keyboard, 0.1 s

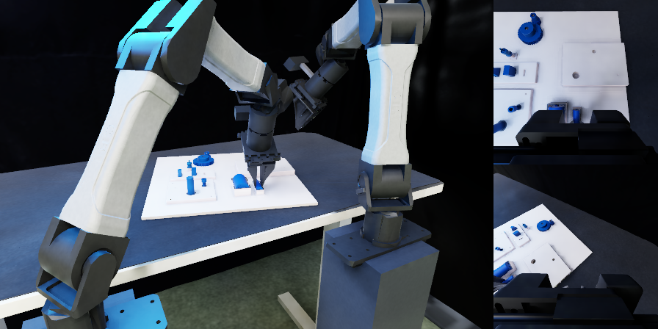R 155 220 913, -56 75 37, 55 0 84, 26. L 25 314 721, -8 88 47, 99 0 16, 11. Camera 344, 0 35 94, 100 1 0

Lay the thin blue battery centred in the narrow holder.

L> d1 r3 w1 z13
